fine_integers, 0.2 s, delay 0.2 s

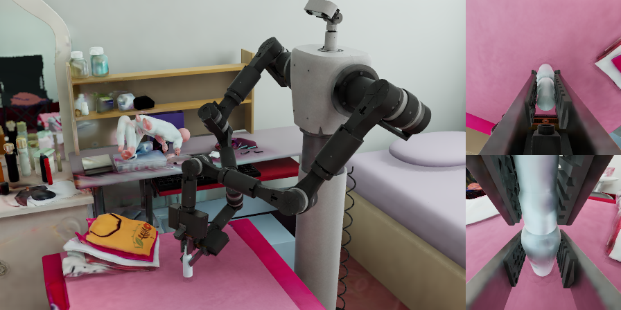R 560 112 77, 78 48 -40, 53 -85 1, 29. L 563 114 121, 8 5 -100, 53 -85 0, 18. Camera 948 1613 1017, -32 -88 -34, -94 34 0
55997,11155,7709,-23164,-6642,-15150,2891,56349,11425,12106,-29897,-8605,-1493,1842

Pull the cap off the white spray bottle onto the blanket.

56223,11038,7842,-23168,-6629,-15204,1797,56552,11428,12969,-29819,-8618,-1520,736
